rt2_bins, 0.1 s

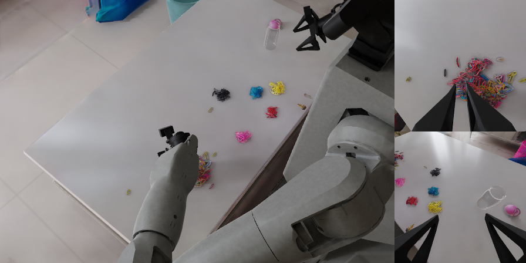R 418 -476 146, 57 48 -67, 64 -77 0, 89. L 458 176 56, 29 -4 -96, -42 -90 -9, 20. Camera 21 564 1209, 34 -40 -85, -76 -65 0

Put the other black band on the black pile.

0 128 128 128 128 128 128 1 131 134 128 128 128 128 201
